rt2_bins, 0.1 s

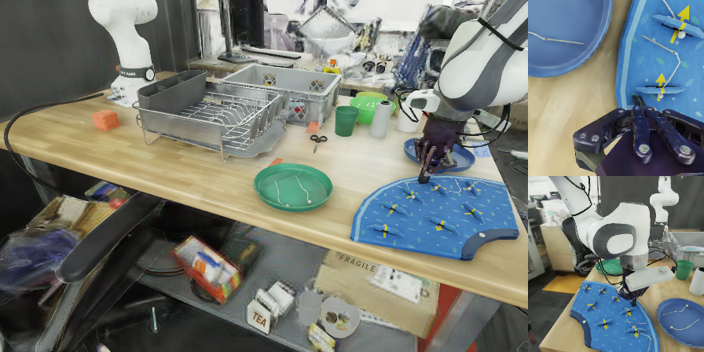R 549 -104 23, 1 -1 -100, -95 31 -2, 1. Camera 179 524 414, 75 -38 -54, -44 -90 2

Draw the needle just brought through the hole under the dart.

0 128 128 128 128 128 128 254
